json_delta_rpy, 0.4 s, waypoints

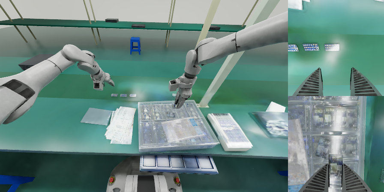R 507 -216 129, 2 1 -100, 100 8 2, 31. L 701 306 140, 53 0 -85, 0 100 0, 71. Base. Camera 51 25 651, 72 -1 -69, 0 -100 2

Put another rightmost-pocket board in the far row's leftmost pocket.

{"right": {"position": {"x": -10.2, "y": 134.8, "z": -0.1}, "rotation": {"roll": 0.0, "pitch": 0.2, "yaw": 0.2}, "grip": 0.22}, "left": {"position": {"x": 0.1, "y": 0.0, "z": 0.1}, "rotation": {"roll": 0.1, "pitch": 0.0, "yaw": 0.0}}}
